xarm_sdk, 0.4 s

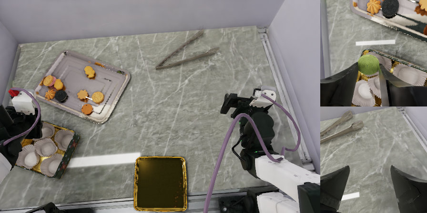R 344 -317 118, 97 -16 -18, -18 -98 -8, 83. L 316 401 98, 71 13 -69, -6 -97 -23, 42. Camera 47 -30 790, 39 -1 -92, -7 -100 -2
right.set_servo_cartesian([343.9, -316.6, 118.1, -156.4, -78.4, -33.6])
right.set_gripper_position(850)
left.set_servo_cartesian([316.1, 400.7, 97.8, -161.4, -43.1, -16.2])
left.set_gripper_position(436)

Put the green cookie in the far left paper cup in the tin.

right.set_servo_cartesian([344.0, -316.5, 118.2, -156.3, -78.5, -33.7])
left.set_servo_cartesian([309.2, 402.4, 63.0, -165.7, -37.7, -13.0])
left.set_gripper_position(0)
